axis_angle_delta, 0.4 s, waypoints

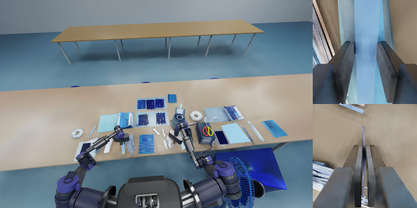R 494 -259 17, -1 0 -100, -72 -69 0, 3. L 526 294 21, 0 3 -100, 0 100 3, 21. Camera -109 -42 1320, 67 -3 -74, -7 -100 -2

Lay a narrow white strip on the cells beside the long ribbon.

right position: 0.0 0.0 0.3; rotation: 0.43 -0.49 -0.75 0.2; gripper: 0.0
left position: -0.1 0.0 0.0; rotation: -0.99 0.13 0.04 0.6; gripper: 1.7
